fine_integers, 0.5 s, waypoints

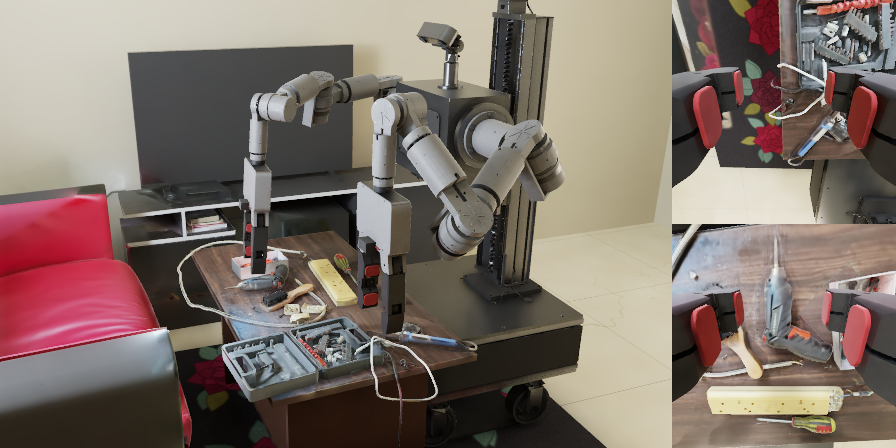R 543 -113 91, 8 1 -100, -6 -100 -1, 106. L 384 426 157, 1 0 -100, -3 -100 0, 106. Camera 936 1683 870, -32 -88 -34, -94 34 0
54349,-11337,9089,-31286,1017,-1220,10600,38416,42612,15724,31407,-468,139,10600

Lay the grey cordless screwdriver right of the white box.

53223,-10399,8703,-31053,1034,-802,10600,38434,42610,15744,31407,-470,148,10600
